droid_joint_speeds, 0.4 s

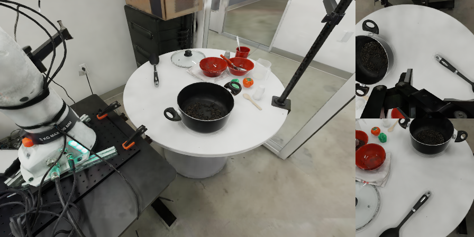R joints 3 -12 20 -118 -2 97 26, 420 166 458, -12 -16 -98, 4 99 -16, 88. Camera 62 -463 550, 45 48 -76, 70 -71 -4

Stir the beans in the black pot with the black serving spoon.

[0.01, 0.10, 0.01, -0.15, -0.03, 0.28, -0.12, 0.00]
